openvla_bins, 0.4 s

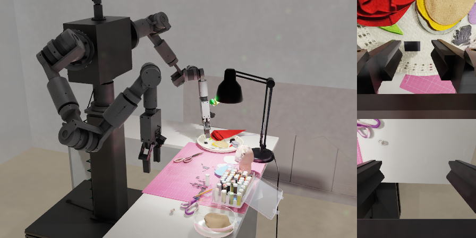R -94 169 1463, 0 94 34, -34 32 -88, 74. L 158 83 2280, 11 93 35, 8 34 -93, 39. Camera 922, 0 -94 -34

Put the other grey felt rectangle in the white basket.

128 128 128 128 128 128 255 116 136 53 128 178 149 135
